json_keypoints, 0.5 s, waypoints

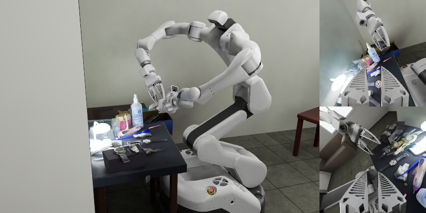R 325 -106 219, -10 72 -69, 74 -40 -54, 36. L 396 12 210, 17 -87 -47, -92 2 -38, 52. Camera 973 1691 877, -32 -88 -34, -94 34 0
{"right": {"points": [337.2, -193.0, 301.5, 303.7, -95.2, 234.3, 345.5, -117.8, 204.1]}, "left": {"points": [375.7, 116.0, 265.8, 362.9, 12.8, 195.8, 429.6, 11.1, 223.3]}}

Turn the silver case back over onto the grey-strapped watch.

{"right": {"points": [347.7, -180.1, 288.7, 320.8, -63.2, 262.6, 355.1, -75.5, 224.8]}, "left": {"points": [359.2, 137.8, 264.0, 340.5, 21.5, 220.4, 405.5, 21.3, 256.2]}}
